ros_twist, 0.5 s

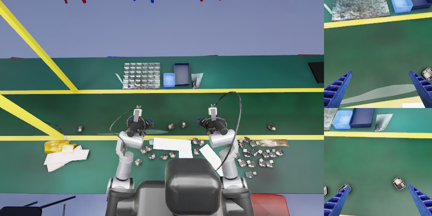R 490 -219 183, 74 8 -67, 8 -100 -2, 103. L 486 196 177, 73 -11 -67, -14 -99 1, 103. Camera 53 45 1259, 42 2 -91, 0 -100 -2

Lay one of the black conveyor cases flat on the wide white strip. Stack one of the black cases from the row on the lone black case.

right_twist: {linear: {x: -0.043, y: -0.013, z: -0.050}, angular: {x: -0.05, y: 0.45, z: -0.05}}
right_gripper: {position: 0.103}
left_twist: {linear: {x: -0.046, y: -0.030, z: -0.044}, angular: {x: 0.06, y: 0.44, z: 0.01}}
left_gripper: {position: 0.103}
